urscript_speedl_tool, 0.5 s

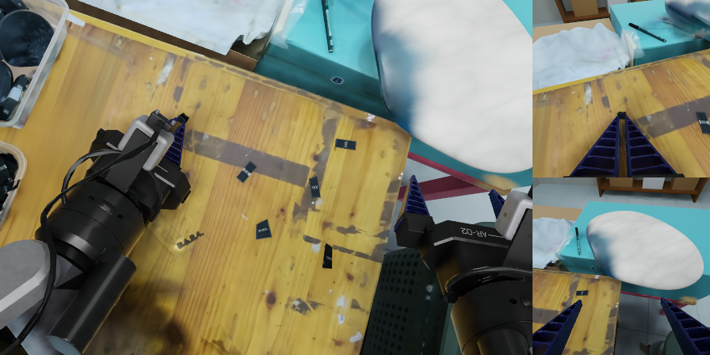R 340 577 59, 12 58 81, 99 0 -14, 102. L 18 686 145, 48 47 74, 84 1 -54, 10. Camera 704, 19 97 12, 98 -19 0

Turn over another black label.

speedl(in_tool([0.000, 0.000, 0.000, 0.00, 0.00, 0.00]), a=5) # right
rq_move(1) # right
speedl(in_tool([0.001, -0.001, 0.000, 0.00, 0.00, 0.00]), a=5) # left
rq_move(185) # left
